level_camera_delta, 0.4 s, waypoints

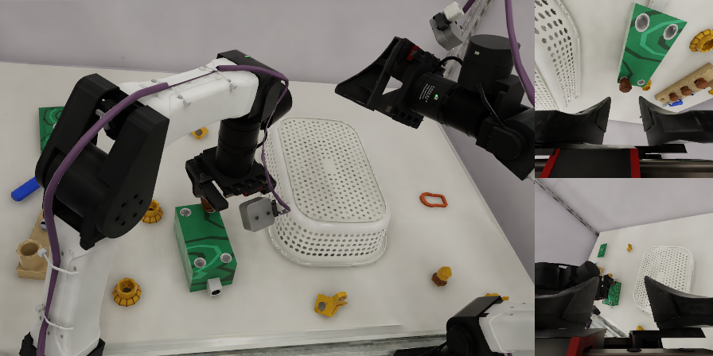R 225 407 600, -58 27 77, 78 47 42, 91. L 26 605 547, 0 100 0, -82 0 -57, 57. Camera 731, 14 71 69, 98 -19 0

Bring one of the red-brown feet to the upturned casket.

R500500500 L500504502502455495499
